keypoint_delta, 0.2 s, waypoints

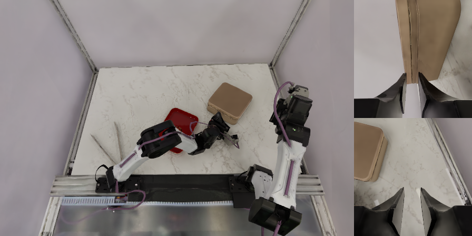R 394 712 418, 32 58 75, 92 0 -39, 25. L 182 878 520, 60 20 77, -13 98 -15, 18. Camera 945, -3 86 50, 100 4 0

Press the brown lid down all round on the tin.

R500500500496500502504500498 L499481502499496505497486504
